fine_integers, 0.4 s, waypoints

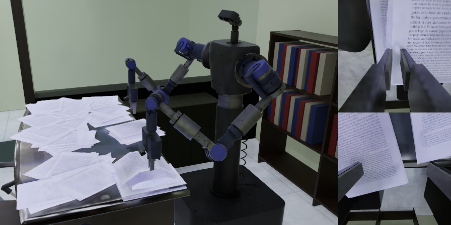R 418 -474 99, 1 0 -100, -3 -100 0, 90. L 540 353 115, 1 -6 -100, 2 -100 6, 11. Camera 934 1678 881, -32 -88 -34, -94 34 0
41826,-47392,9887,-31409,460,-171,8954,54039,35319,11536,30841,300,86,1055

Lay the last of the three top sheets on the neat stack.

41615,-47327,9788,-31411,460,-162,8954,53486,39309,11640,31003,203,27,0
